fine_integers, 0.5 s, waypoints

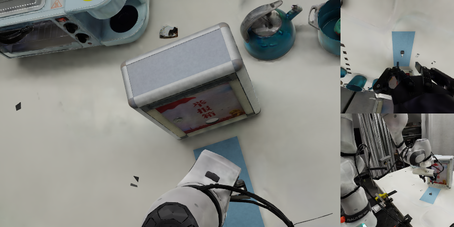R 518 14 132, 24 10 -97, -38 92 0, 60. Camera 457 -171 894, 25 36 -90, 14 -93 -33
51825,1421,13188,-5621,28300,802,5977

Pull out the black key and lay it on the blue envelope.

51490,1423,13926,-5654,28333,881,6001
